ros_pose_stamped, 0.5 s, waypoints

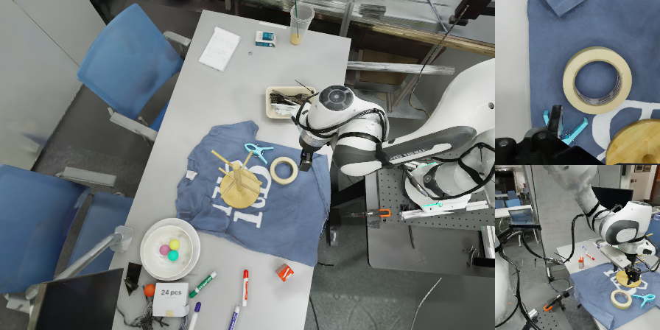R 478 -56 213, 1 6 -100, 12 99 6, 89. Camera 646 235 1059, 2 -27 -96, -100 -8 0
pose: {position: {x: 0.4785, y: -0.0558, z: 0.2127}, orientation: {x: 0.058, y: 0.998, z: 0.031, w: 0.001}}
gripper: {position: 0.0888}

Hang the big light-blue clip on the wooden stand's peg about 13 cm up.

pose: {position: {x: 0.6275, y: -0.1333, z: 0.0987}, orientation: {x: 0.167, y: 0.982, z: -0.017, w: 0.086}}
